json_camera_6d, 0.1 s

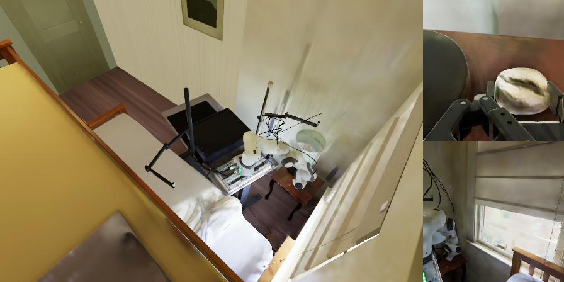R 966 366 2304, 54 -10 84, 75 52 -42, 59. Camera 1741, 0 -63 -78
{"arm": {"position": [0.966, 0.366, 2.304], "rotation": [0.390, -0.851, -0.353, 0.749, 0.516, -0.416], "gripper": 0.059}}

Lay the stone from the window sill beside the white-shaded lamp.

{"arm": {"position": [0.966, 0.366, 2.304], "rotation": [0.389, -0.850, -0.354, 0.749, 0.516, -0.416], "gripper": 0.025}}
